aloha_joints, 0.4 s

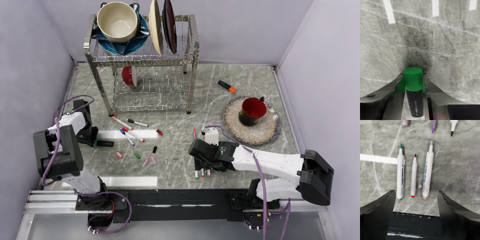R joints 63 73 43 -44 25 54, 143 -113 73, 50 7 -86, 12 -99 -1, 65. L joints 14 92 49 -39 -19 -67, 257 395 16, 5 34 -94, 99 -13 1, 26. Camera -172 20 956, 50 -3 -87, -1 -100 2
[0.241, 1.609, 0.849, -0.681, -0.329, -1.169, 0.29, 1.094, 1.267, 0.755, -0.770, 0.431, 0.936, 0.74]

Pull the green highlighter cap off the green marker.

[0.210, 1.419, 0.891, -0.850, -0.265, -1.152, 0.00, 0.908, 1.473, 1.003, -0.765, -0.031, 0.570, 0.74]
